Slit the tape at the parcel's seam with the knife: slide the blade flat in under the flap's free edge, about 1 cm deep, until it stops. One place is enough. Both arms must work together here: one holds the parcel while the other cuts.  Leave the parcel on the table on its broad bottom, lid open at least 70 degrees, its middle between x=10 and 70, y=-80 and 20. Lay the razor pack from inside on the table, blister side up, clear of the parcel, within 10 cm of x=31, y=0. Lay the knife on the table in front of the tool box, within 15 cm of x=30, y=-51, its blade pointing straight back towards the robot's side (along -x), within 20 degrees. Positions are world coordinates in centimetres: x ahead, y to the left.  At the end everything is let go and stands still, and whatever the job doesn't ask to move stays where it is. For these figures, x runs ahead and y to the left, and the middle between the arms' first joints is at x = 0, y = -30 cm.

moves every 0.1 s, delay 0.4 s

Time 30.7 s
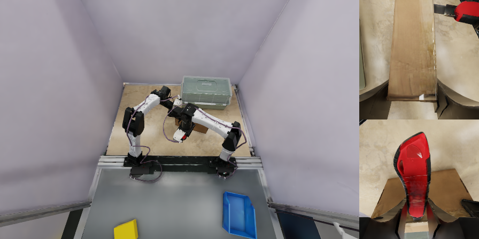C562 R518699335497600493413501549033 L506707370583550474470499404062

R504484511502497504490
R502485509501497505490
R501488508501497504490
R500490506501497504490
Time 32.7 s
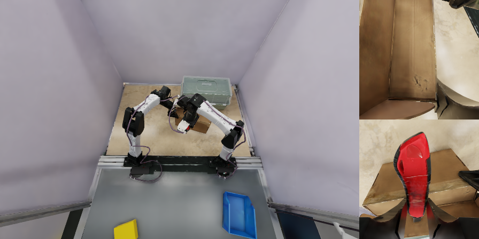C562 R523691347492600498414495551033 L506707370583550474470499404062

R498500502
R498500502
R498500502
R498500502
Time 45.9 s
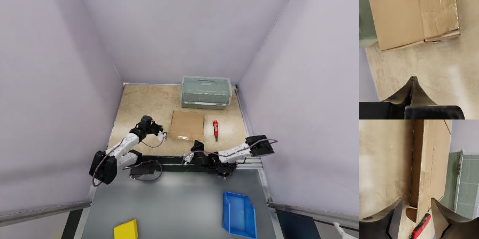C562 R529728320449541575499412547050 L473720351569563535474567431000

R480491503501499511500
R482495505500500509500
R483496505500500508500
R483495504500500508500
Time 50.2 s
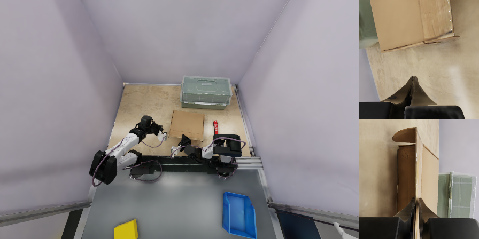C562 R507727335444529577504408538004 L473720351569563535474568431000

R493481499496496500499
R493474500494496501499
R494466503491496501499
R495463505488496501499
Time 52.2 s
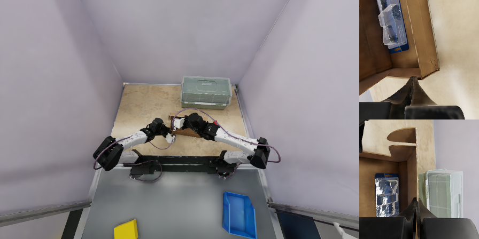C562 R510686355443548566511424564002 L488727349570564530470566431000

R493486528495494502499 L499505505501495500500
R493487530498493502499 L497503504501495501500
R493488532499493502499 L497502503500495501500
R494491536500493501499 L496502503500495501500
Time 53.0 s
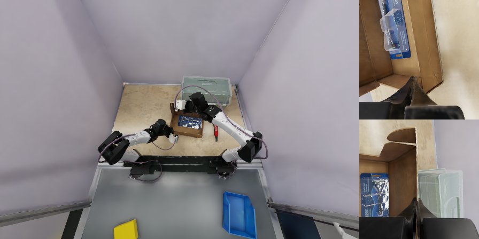C562 R513677374442555560513434574002 L492730350571563533472568432000

R493498521501494502499 L498502500
R494498517501495502499 L498502499
R493499514502495501499 L499502498
R493499512502495501499 L499502498
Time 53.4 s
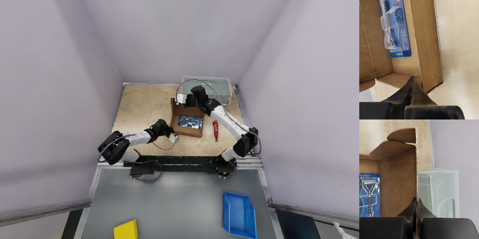C562 R513676382442556559513434574002 L492730351570562535474568432000

R493499513502495501499 L499502498
R493499514502495501499 L499502498
R493499512502495501499 L499502498
R493500512502495501499 L499502498
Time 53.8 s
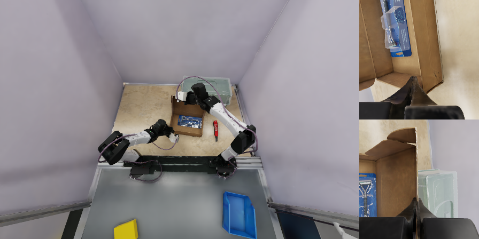C562 R514676387441556559513434575002 L492730352569562536474568432000

R493500512502495501499 L499502498
R492500510502495501499 L499502498
R492499508502495502499 L499502498
R492499506502495502499 L499502499
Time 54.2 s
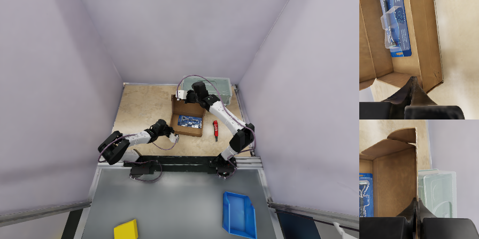C562 R514677390441556559512434575002 L492730352569562536474568432000

R492499505502495502499 L499502498
R492499505502495502499 L499502498
R492499505502495502499 L499502499
R492499504501495501499 L499502499
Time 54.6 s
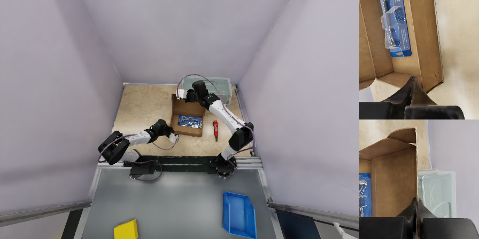C562 R515677391441556559512435575002 L492730352569562536474568432000

R492498501501495502499 L499502499
R492497498500496502499 L499502499
R494497497500497502499 L499501499
R496498497
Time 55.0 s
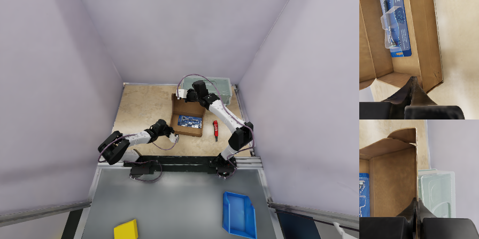C562 R515677393441555559512434574002 L492730352569562536474568432000

R498498498
R499498499
hold
hold
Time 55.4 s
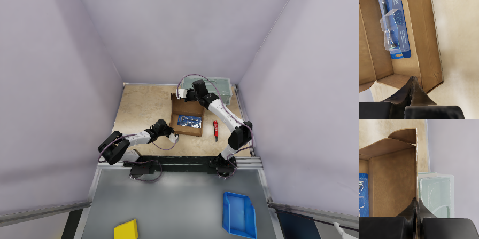C562 R513677393439555557510433574002 L492730351569562536474568432000

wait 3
R500499500500501500535 L499490500
R500499500500501500535 L499479500
R502499501500502500529 L501466501499497499514
R504500502 L507453506500495497506
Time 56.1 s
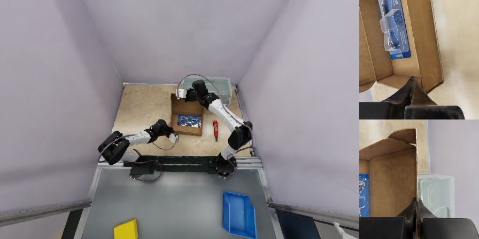C562 R513677393438554557509434574002 L492730351569563536474568431000

R510495497500503499500 L517454511500488492506
R516490491 L524461513499482488500
R526484483500503499500 L526471513497478486505
R534478473499504499500 L525473516497475484505
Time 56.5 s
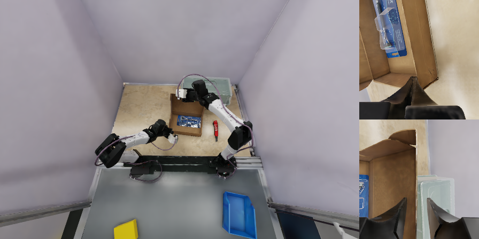C562 R512677393436554555509434574036 L489728349566567533472564428005

R533483473498503499500 L524470520500478484500
R537495471495506499500 L526466522503479483505
R538512470490508500500 L529463523504479482500
R540524470487509499500 L532461523505480481500
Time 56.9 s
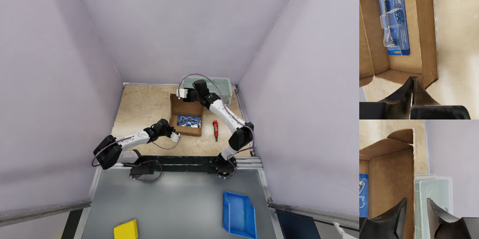C562 R514673391436552557510433573036 L491725347562569537482559421006

R544524469486511501500 L534461523505479480500
R544520469487513503500 L533461523505479479500
R543520469487513504500 L533461522504479479500
R543520469486513504500 L533461522504479479507
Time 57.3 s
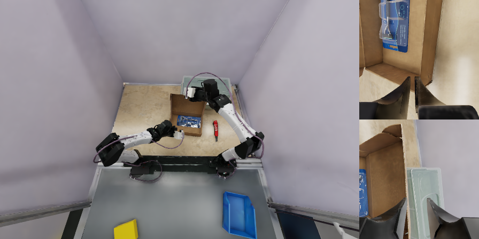C562 R524664385438548562517431570036 L493726347556570544499554416011

R543522469485513504500 L534461522504479479507
R542524470485513504500 L534463520504479480505
R542526468484513504500 L533466519503479480500
R541526467484513505500 L532468518503479480500
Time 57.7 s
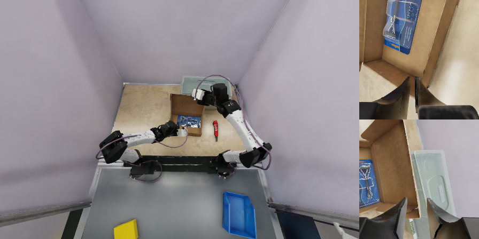C562 R537663378443548567529436571036 L496725349552569551516551415012

R539526468484513505500 L530470517502479481500
R539527468484512505500 L529472516502479481511
R538527467483512505500 L530473516501478481511
R534528470483510505500 L529474515501479482508
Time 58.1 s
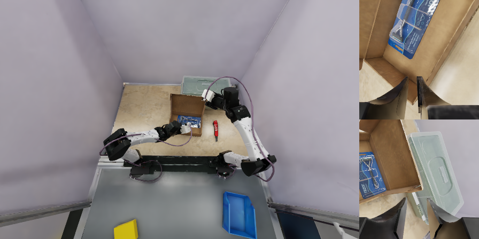C562 R550662371449548571542442569036 L501723350547566558534547419018

R528527472484509505500 L530476515501477481507
R523526474485507505500 L531479514500475480507
R513525480487504504500 L533481514499473479512
R505523485489501503500 L533483514499471479507
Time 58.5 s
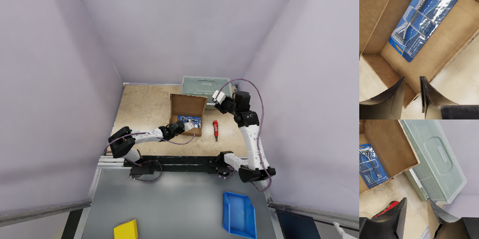C562 R563662364457549576556448565036 L504722352540566564551541425028

R498521489491499502500 L533483514499470479511
R496520491491498501500 L532484514499470479507
R498519492492499501500 L532485513498470479512
R498519492492499501500 L530486512499471480508
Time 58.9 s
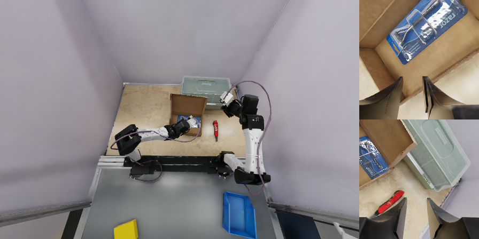C562 R572663359462552577564455562036 L509723353531567568569533435039

R499518494493499501500 L526485511500477483505
R499514495494499500500 L523486510501480484507
R500508498497500500500 L521486510502482486506
R500502500 L523485511503483486505
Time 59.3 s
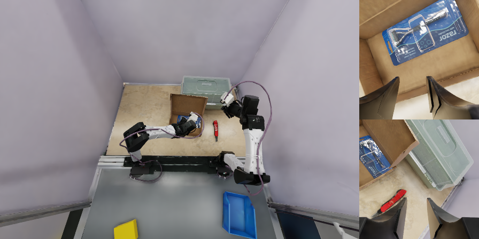C562 R571664358461553575564457563036 L514725354520568570586522454052

L524485511503485487500
L524485510503485487500
L524485510503486487500
L522484510504489488500
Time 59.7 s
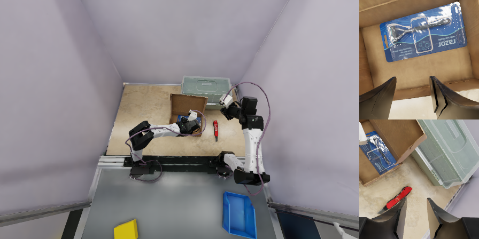C562 R571668356460557572564461566036 L516726354512571570594514470060

L519485509505492490500
L517484509506495491500
L518483510507496492500
L520482511508497492500
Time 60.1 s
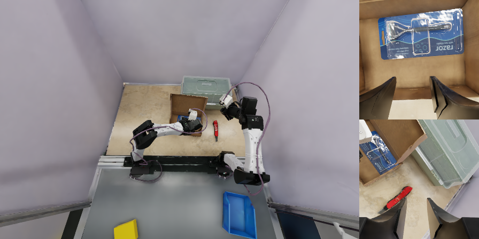C562 R571668356460557572564461566036 L519727355506572569598509481061

L520482511508498492500
L518484510507499492500
L513488508505499494500
L508493506503499496500
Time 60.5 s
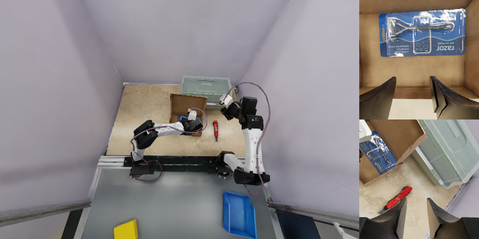C562 R571668356460557572564461566036 L519727354504573568599508485061

L505495504502500497500
L503499501
hold
L498503498
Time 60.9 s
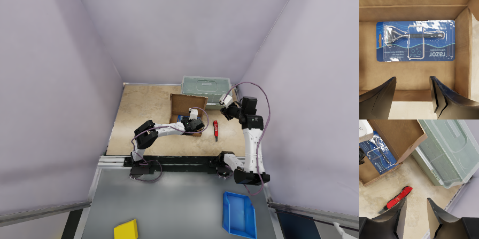C562 R571668356460557572564461566036 L522723356507569572599504487061

L497503498
L497503498
L497503498
L497503498
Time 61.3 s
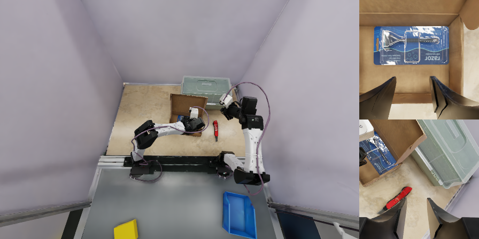C562 R571668356460557572564461566036 L524722358509567573599501487061

L497503498
L497503498
L497503498
L498502499
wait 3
L500509505
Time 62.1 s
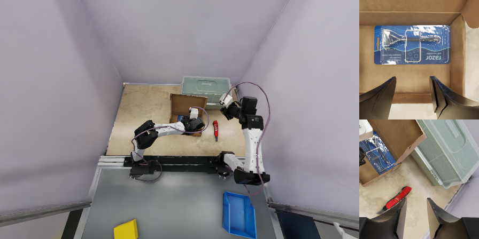C562 R571668357461557572564461566036 L524723357508568573599501487061

L500519510
L501529516
L503535520
L503532522499500499500
L504525522
L507517519
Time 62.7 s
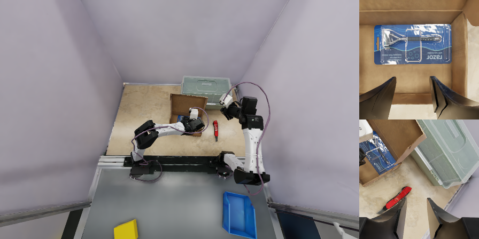C562 R571668357461557572564461566036 L523725357509568573599503486061

L507513517500501497500
L506512515
L505511514
L505507512
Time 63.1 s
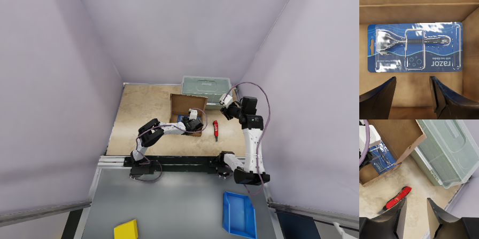C562 R571668357461557572564461566036 L523734362507569572599505486061

L505506512
L505505513
L505506514501499497500
L505506514501499497500
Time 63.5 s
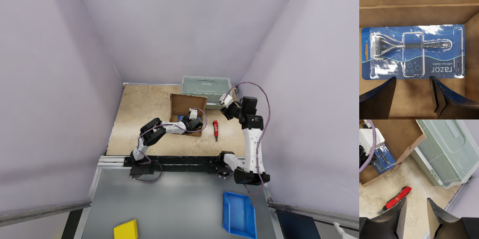C562 R571668357461557572564461566036 L523738364508569572599505485061

L505503513501499497500
L505500511500499497500
L505499510500499497500
L505499509500499497500
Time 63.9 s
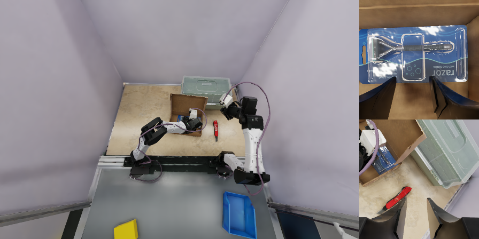C562 R571668357461557572564461566036 L523740366508569572599505485061

L505499509500499497500
L505499509500499497500
L504499508
L504499505
L503499502
L502499500
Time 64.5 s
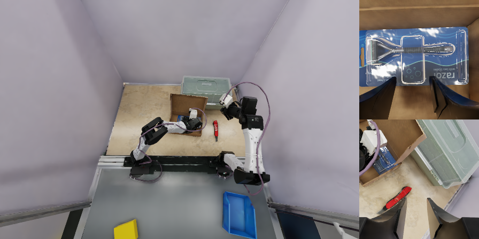C562 R571668357461557572564461566036 L524741367508569572599504485061

L502499500
hold
L501499500501500500460
L501499500501500500460
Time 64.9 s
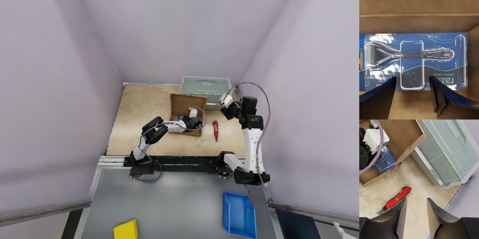C562 R571668357461557572564461566036 L524741369508569572599503486061

L501499500500500500460
L500499499500500500462
L500499500500500500462
L500499500500500500462
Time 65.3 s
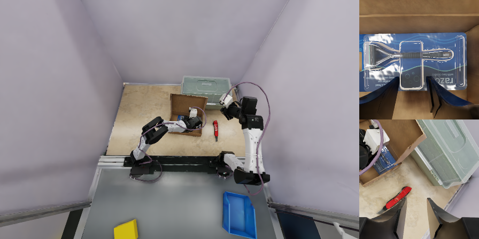C562 R571668357461557572564461566036 L525741369509569572599502486044

hold
hold
hold
hold
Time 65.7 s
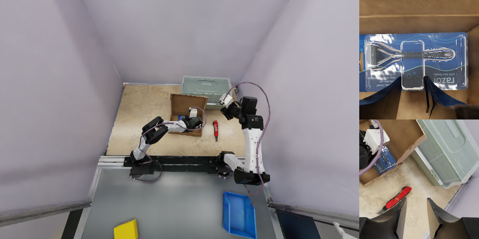C562 R571668357461557572564461566036 L525741369509569572599502486039

L497491494
L493484488
L490467482
L487452476
L487433472
L488424470
L478431465
L468439460
L452461469501497502490
L443478482501497503490
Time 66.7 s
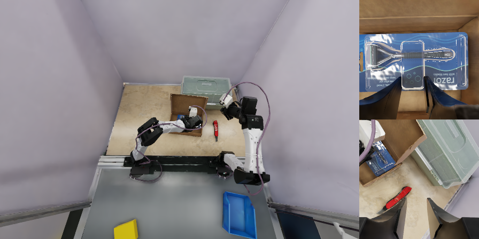C562 R571668357461557572564461566036 L523729364510569571599502484039

L436496495501497504490
L452504501501497505490
L455504505501498504490
L460499506
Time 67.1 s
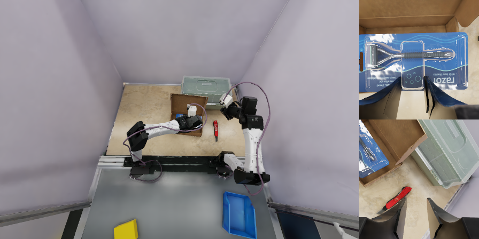C562 R571668357461557572564461566036 L518711354514568572598498482039

L453499506501501500490
L462497506
L466496506502502498490
L467499505502503498490
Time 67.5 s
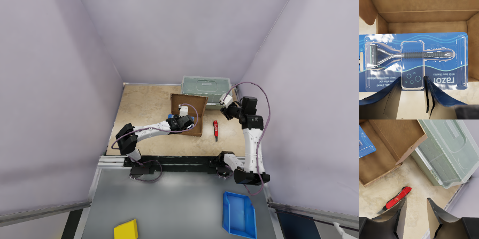C562 R571668357461557572564461566036 L504711354509569571599503485039

L458504504501504499490
L465501504
L468499505501503499490
L469499505501504499490
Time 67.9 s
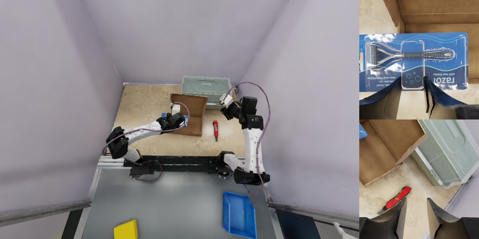C562 R571668357461557572564461566036 L492710356508569572599502486039

L460504504500504500490
L467504503501503500490
L470504502501505499490
L471507503501506499490
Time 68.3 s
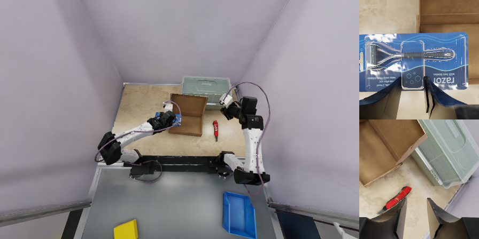C562 R571668357461557572564461566036 L480710358509569572599502486039

L462511504501505499490
L470508503501504499490
L474510503502505499490
L476513503502507499490
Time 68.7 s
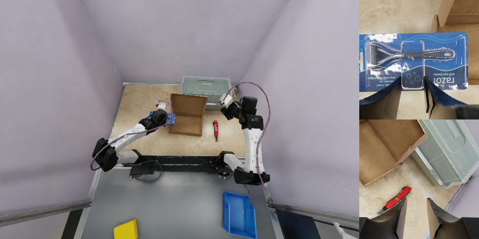C562 R571668357461557572564461566036 L469710360509569572599502486039

L467519504502506499490
L474514503502505499490
L479515503503506498490
L481517504504508498490
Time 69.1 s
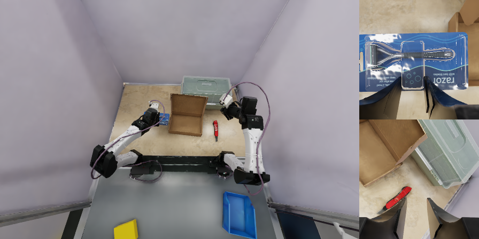C562 R571668357461557572564461566036 L457713361508570571599502486039

L474524504504507497490
L479518503503505498490
L484518505504507498490
L487519508505508498490
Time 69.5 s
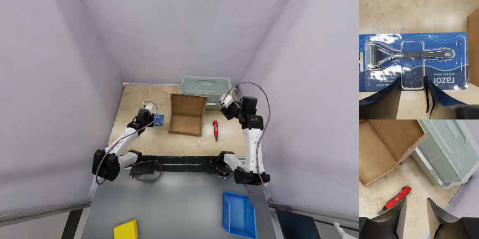C562 R571668357461557572564461566036 L446718362507571570599503487039

L483525507504507498490
L484524505503505499490
L493519506505506498490
L499515508506507498490
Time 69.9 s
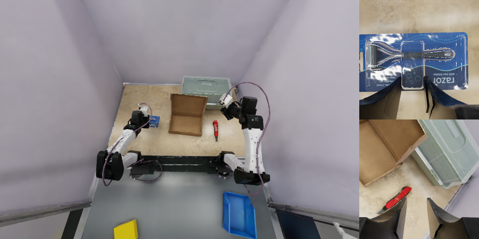C562 R571668357461557572564461566036 L437725362508571570599502486039

L500515507506506498490
L501514505505505499490
L502510504505504499490
L502507504505503499490
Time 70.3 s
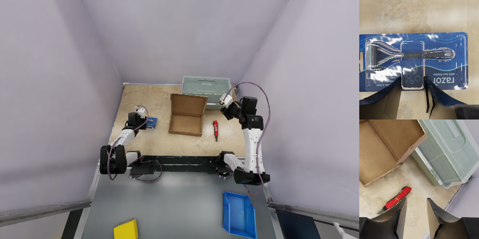C562 R571668357461557572564461566036 L431732363509572569599501486039

L502507503504503498490
L502509501503503498490
L503511499503503498490
L504510498503503498490
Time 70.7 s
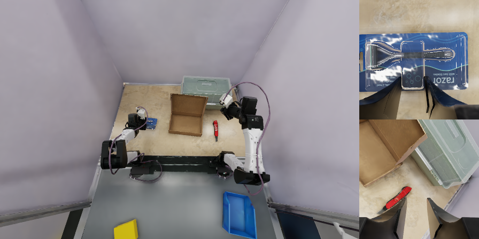C562 R571668357461557572564461566036 L430737364510571569599502484039

L504507498503502498490
L504503499503502498490
L504501500503502498490
L504502498502502498490
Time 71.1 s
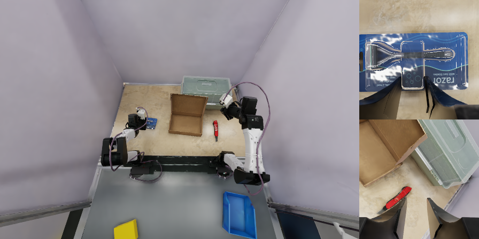C562 R571668357461557572564461566036 L429739365511571570599502483039

L504502498502502498490
L504503497502502498490
L503502497
L502501499
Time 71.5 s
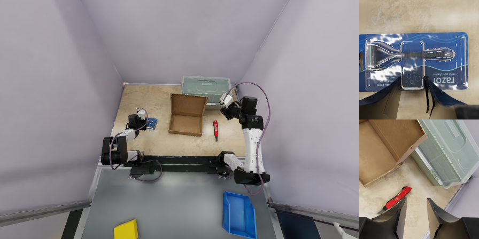C562 R571668357461557572564461566036 L430740365511570570599502483039

hold
L501499501500501500526
L500500500500500500526
L500500499500500501525
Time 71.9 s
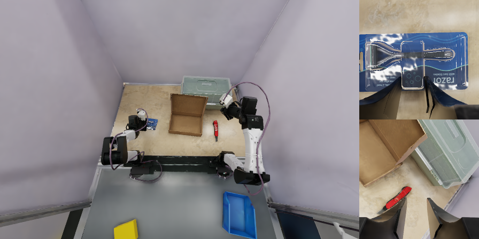C562 R571668357461557572564461566036 L430740364512569571598501482039

hold
L499501498
L499502498
L499502498
